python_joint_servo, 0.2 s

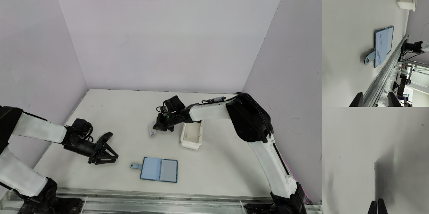R joints 44 135 95 -9 -19 49, 386 51 40, 23 67 -70, 12 -74 -67, 0. L joints -11 86 26 -16 61 -17, 181 215 65, -6 -88 -47, -3 -47 88, 30. Camera -183 19 664, 76 0 -65, 2 -100 2
right.servo_j([0.773, 2.353, 1.666, -0.155, -0.327, 0.863])
right.gripper.move(0.000)
left.servo_j([-0.185, 1.502, 0.456, -0.275, 1.069, -0.293])
left.gripper.move(0.030)

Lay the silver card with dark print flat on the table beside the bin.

right.servo_j([0.778, 2.359, 1.667, -0.162, -0.324, 0.861])
